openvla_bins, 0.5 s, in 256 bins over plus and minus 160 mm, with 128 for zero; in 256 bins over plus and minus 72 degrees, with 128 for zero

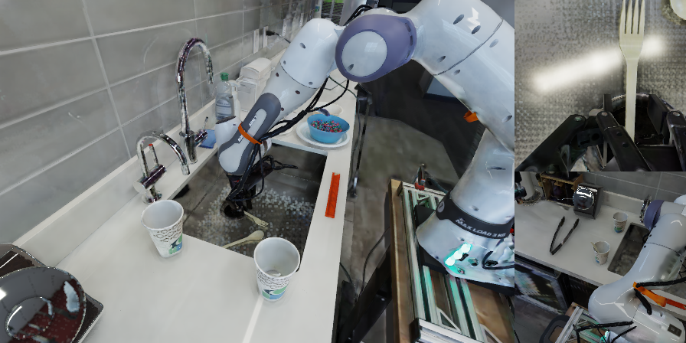R -43 139 921, 16 87 47, -62 46 -64, 40. Camera 692, 6 -79 -61

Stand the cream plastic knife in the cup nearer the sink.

130 132 131 128 128 128 114
